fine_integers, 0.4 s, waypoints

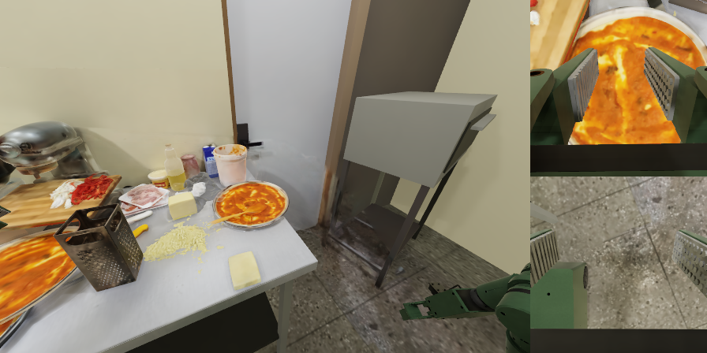R 371 -435 -85, 30 -1 -95, 1 -100 1, 85. L 436 645 227, 34 -12 -93, -75 -64 -19, 38. Base. Head 0 28. Camera 104 0 514, 88 0 -47, 0 -100 -1
37056,-43502,-8503,30947,216,4770,8520,43631,64511,22661,-27513,13202,-5703,3837,0,0,0,-6,4918

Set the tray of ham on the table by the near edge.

37061,-43491,-8521,30948,219,4770,8520,43633,64527,22664,-27511,13207,-5703,4042,1750,-846,-271,0,4915
